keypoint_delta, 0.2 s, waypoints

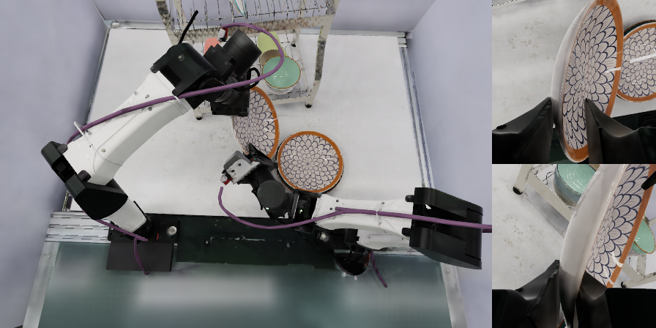R 4 656 247, -47 15 87, 69 -54 47, 11. L -23 573 317, 21 88 44, 98 -17 -13, 33. Camera 827, 0 95 30, 100 0 0

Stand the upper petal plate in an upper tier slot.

R501498501513492508497501497 L499506500494504500484499501
